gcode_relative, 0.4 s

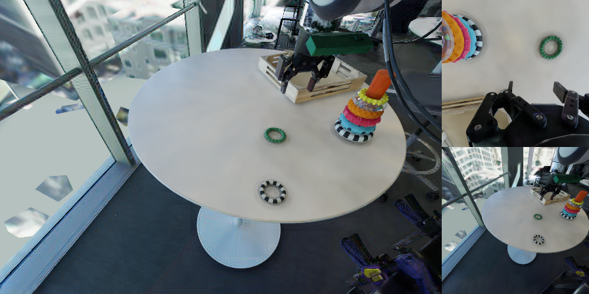R 645 42 109, 1 2 -100, 31 95 2, 79. Camera 276 493 443, 60 -33 -73, -48 -88 1

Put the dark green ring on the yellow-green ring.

G91 G1 X-21.4 Y45.2 Z-30.2 A-0.1 B0.5 C-0.1 S79.2
